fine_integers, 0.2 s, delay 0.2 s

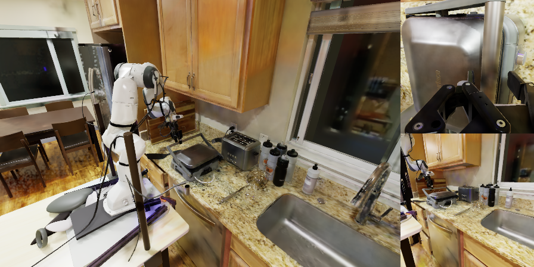R 435 193 423, 1 -43 -90, -1 90 -43, 47. Camera -226 -831 1089, 58 69 -44, 76 -65 0
43508,19269,42326,-237,30618,-6868,4667

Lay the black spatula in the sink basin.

43507,22537,48140,-152,30658,-6742,4648
